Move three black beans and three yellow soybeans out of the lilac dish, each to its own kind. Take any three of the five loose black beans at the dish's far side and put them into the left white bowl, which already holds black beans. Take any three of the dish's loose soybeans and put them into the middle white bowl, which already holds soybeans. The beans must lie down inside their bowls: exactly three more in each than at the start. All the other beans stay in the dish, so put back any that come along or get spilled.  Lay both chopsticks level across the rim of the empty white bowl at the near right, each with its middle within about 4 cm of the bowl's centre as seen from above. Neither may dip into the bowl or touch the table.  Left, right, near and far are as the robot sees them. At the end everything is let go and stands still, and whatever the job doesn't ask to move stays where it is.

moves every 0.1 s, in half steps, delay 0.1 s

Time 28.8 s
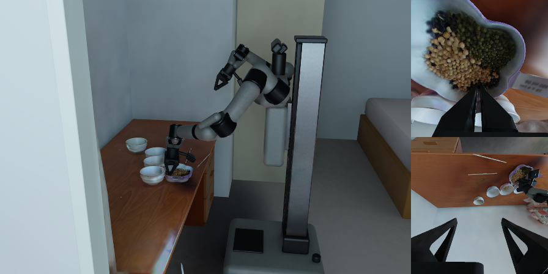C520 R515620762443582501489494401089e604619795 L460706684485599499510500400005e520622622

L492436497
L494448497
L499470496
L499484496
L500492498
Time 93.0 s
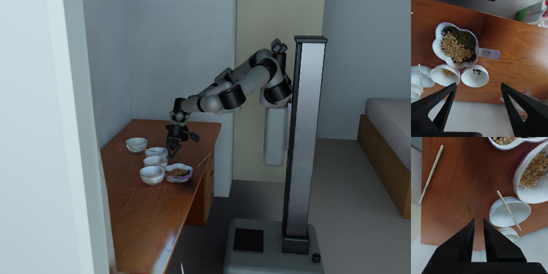C520 R465687735489597522408498460017e538609778 L464674671479598499503500400088e527591609

R571512515499540496500
R571512515499538496500
R571512515501538496500
R572514515501538496500e506488503
R570512513499538496500e504488503
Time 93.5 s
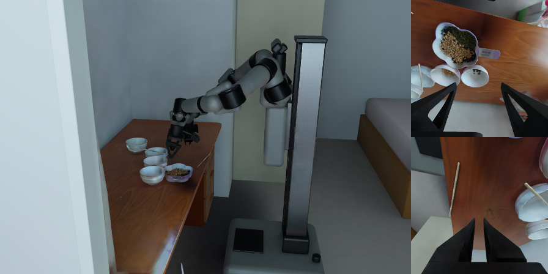C520 R482689738498597524400499495017e541609780 L464674671479598499503500400088e527591609

R562504514500538500500
R554508515502536500500
R556520515502534498500
R556542511499526496500
R545550506499518496500
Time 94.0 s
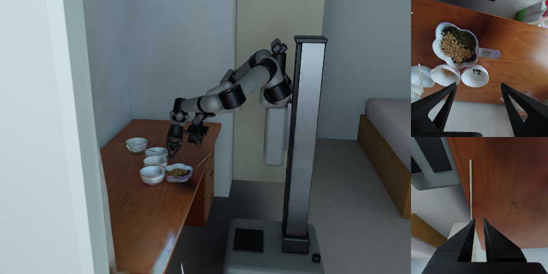C520 R495691740505597523404499527017e543611781 L464674671479598499503500400088e527591609

R525534509501512496500
R513528504
R504530503
R506532499
R502526502
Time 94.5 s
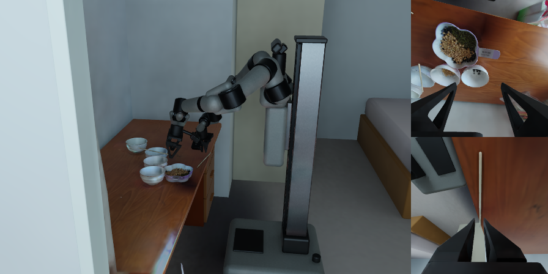C520 R501700741510597522406502533017e544618780 L464674671479598499503500400088e527591609

R496518502
R498516502
R498514500
R498514500
R496512501
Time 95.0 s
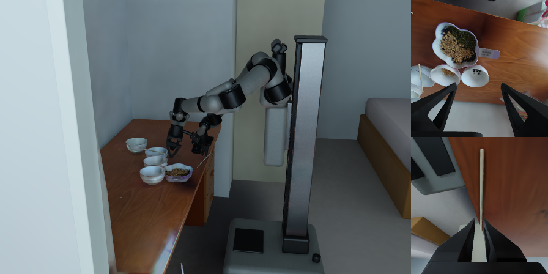C520 R501705741511597522406502534017e545621780 L464674671479598499503500400088e527591609

R498514502
R498508500
R498504500
hold
R496500502
